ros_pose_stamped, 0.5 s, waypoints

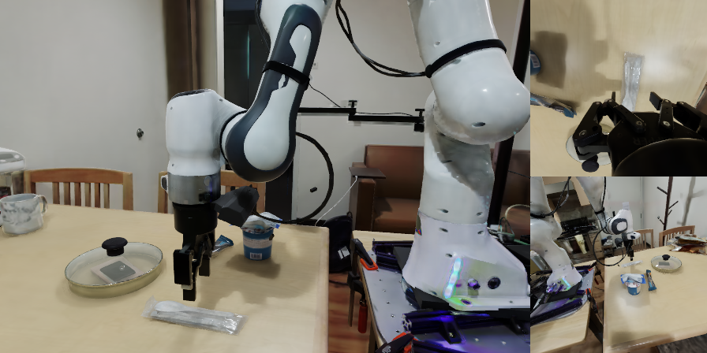R 458 109 67, 1 0 -100, -2 100 -1, 76. Camera 257 614 399, 15 -96 -23, -99 -16 2
pose: {position: {x: 0.4582, y: 0.1095, z: 0.0669}, orientation: {x: -0.009, y: 1.000, z: -0.003, w: 0.004}}
gripper: {position: 0.0763}

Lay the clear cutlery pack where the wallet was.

pose: {position: {x: 0.4663, y: 0.1143, z: 0.0121}, orientation: {x: 0.013, y: 1.000, z: -0.003, w: 0.002}}
